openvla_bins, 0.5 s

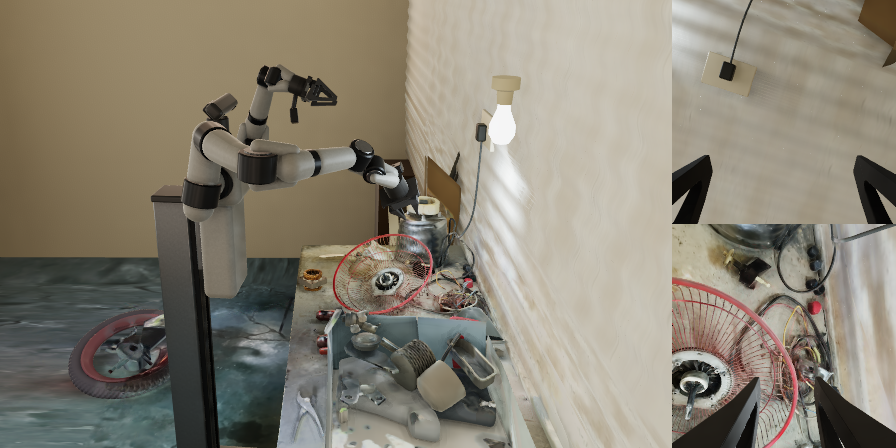R 199 -28 1803, 42 63 65, 91 -32 -27, 34. L -8 -369 2003, 93 37 1, 0 -4 100, 89. Camera 837, 0 -94 -34

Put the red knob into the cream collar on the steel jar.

120 138 93 126 135 129 97 128 128 128 128 128 128 252
